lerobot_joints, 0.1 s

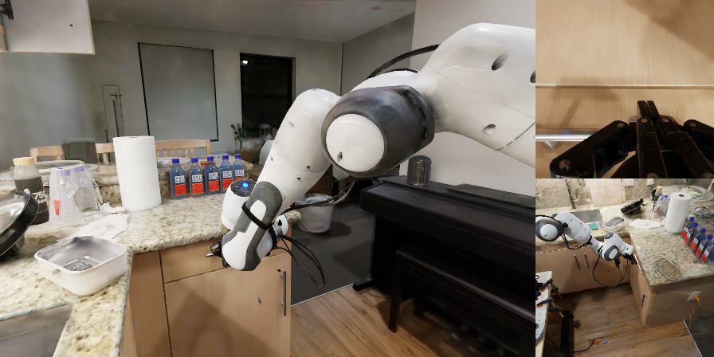R joints 31 62 -18 -85 -1 176 32, 786 216 -100, 55 -3 -83, 4 100 0, 0. Camera 30 451 344, 87 -44 -22, -46 -89 -2
{"j1.pos": 31.2, "j2.pos": 61.6, "j3.pos": -17.9, "j4.pos": -85.3, "j5.pos": -1.4, "j6.pos": 176.3, "j7.pos": 31.8, "grip.pos": 0}

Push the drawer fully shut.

{"j1.pos": 32.2, "j2.pos": 59.0, "j3.pos": -18.3, "j4.pos": -88.7, "j5.pos": -1.5, "j6.pos": 176.9, "j7.pos": 31.9, "grip.pos": 0}
